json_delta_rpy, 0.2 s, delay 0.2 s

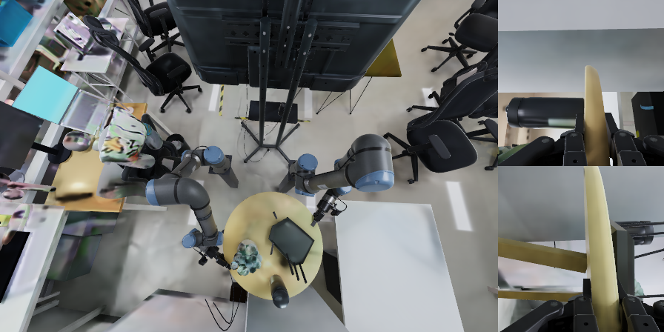R -367 -364 942, -85 53 0, 1 1 100, 21. L -658 123 943, -51 -86 0, -1 0 -100, 20. Camera -348 -12 2058, 28 7 -96, 10 -99 -5

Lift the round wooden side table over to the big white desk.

{"right": {"position": {"x": 4.3, "y": -8.2, "z": 0.3}, "rotation": {"roll": 0.2, "pitch": 0.0, "yaw": 1.2}, "grip": 0.09}, "left": {"position": {"x": -4.8, "y": -14.2, "z": 0.2}, "rotation": {"roll": 0.0, "pitch": -0.2, "yaw": 1.1}, "grip": 0.09}}
